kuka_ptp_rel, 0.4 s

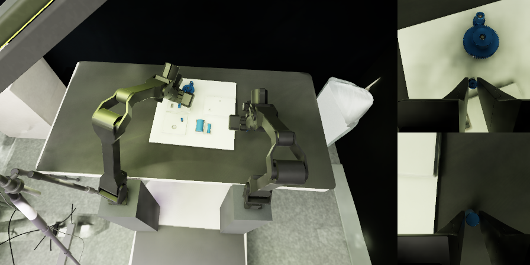R joints -1 83 43 -28 0 0, 303 -253 39, 38 0 -93, -1 -100 0, 18. L joints -23 115 76 -17 0 0, 451 59 39, 50 -22 -84, -40 -92 0, 8. Camera -190 -45 887, 47 0 -88, 3 -100 1

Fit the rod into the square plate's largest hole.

R: PTP_REL {A1 0.03, A2 0.10, A3 0.27, A4 -0.19, A5 0.00, A6 0.02}
R: GRIP(0.0)
L: PTP_REL {A1 0.11, A2 4.22, A3 9.28, A4 -11.79, A5 0.20, A6 -0.01}
L: GRIP(0.0)
